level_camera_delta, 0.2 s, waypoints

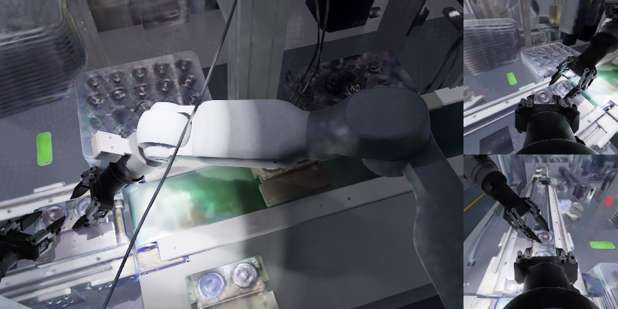R -322 745 316, -72 67 -21, -28 0 96, 63. L -362 732 300, 18 61 77, 97 0 -23, 51. Camera 778, 0 85 52, 100 0 0

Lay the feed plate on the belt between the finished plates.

R501500500500500500486 L500490500499500500505
